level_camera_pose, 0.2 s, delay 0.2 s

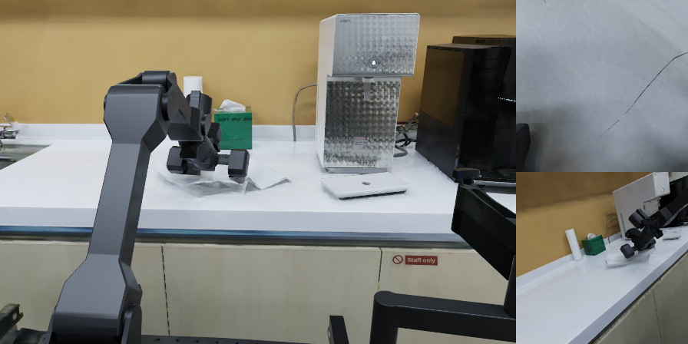R -103 321 967, 17 64 75, 98 -1 -21, 86. Camera 344, 0 31 95, 100 0 0
R474580492517564575598499479086

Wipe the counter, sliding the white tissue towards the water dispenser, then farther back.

R468580492517564575598498479086
